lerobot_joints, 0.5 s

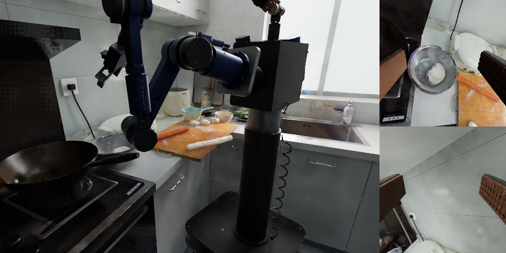R joints -3 84 44 -151 87 -62, 765 -327 623, 58 79 21, 80 -49 -34, 75. L joints -95 -76 -146 108 -129 154, 316 531 401, 77 0 -63, 31 -87 38, 75. Camera -453 883 490, 66 -68 -32, -71 -70 0
{"right_j1.pos": -3.3, "right_j2.pos": 84.3, "right_j3.pos": 44.2, "right_j4.pos": -151.4, "right_j5.pos": 87.2, "right_j6.pos": -62.0, "right_grip.pos": 100, "left_j1.pos": -95.5, "left_j2.pos": -75.9, "left_j3.pos": -146.3, "left_j4.pos": 107.6, "left_j5.pos": -129.3, "left_j6.pos": 154.3, "left_grip.pos": 100}

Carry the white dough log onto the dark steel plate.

{"right_j1.pos": -1.4, "right_j2.pos": 84.8, "right_j3.pos": 14.9, "right_j4.pos": -148.3, "right_j5.pos": 58.6, "right_j6.pos": -62.1, "right_grip.pos": 100, "left_j1.pos": -95.5, "left_j2.pos": -75.9, "left_j3.pos": -146.3, "left_j4.pos": 107.6, "left_j5.pos": -129.3, "left_j6.pos": 154.3, "left_grip.pos": 100}
